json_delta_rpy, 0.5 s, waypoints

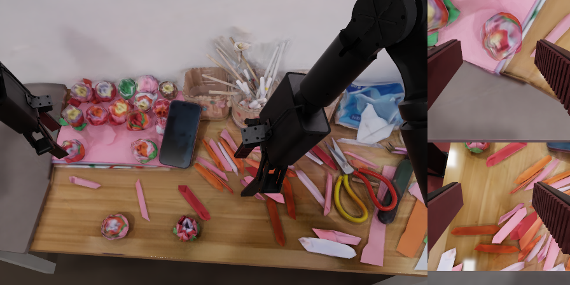R 493 -232 158, -9 38 -92, 98 20 -1, 66. L 586 179 83, 3 -5 -100, -88 -47 0, 67. Camera 242 -244 761, 46 11 -88, 7 -99 -8

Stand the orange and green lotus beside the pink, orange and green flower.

{"right": {"position": {"x": 89.3, "y": 136.8, "z": -39.5}, "rotation": {"roll": -2.5, "pitch": 4.2, "yaw": -23.5}, "grip": 0.80}, "left": {"position": {"x": -0.2, "y": -0.3, "z": 0.1}, "grip": 0.79}}
